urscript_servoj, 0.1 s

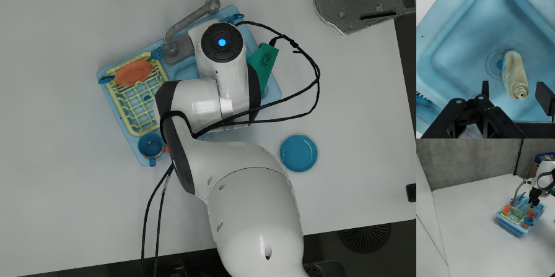R joints -15 44 8 -99 -10 143 -60, 663 -93 130, 1 0 -100, -86 51 -1, 60. Camera 459 -38 1154, 7 -1 -100, -17 -99 0
servoj([-0.2651, 0.7685, 0.1324, -1.7205, -0.1779, 2.4930, -1.0427])
rq_move(82)

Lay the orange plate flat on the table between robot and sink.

servoj([-0.2766, 0.5967, 0.1593, -1.7604, -0.1447, 2.3371, -1.0729])
rq_move(57)
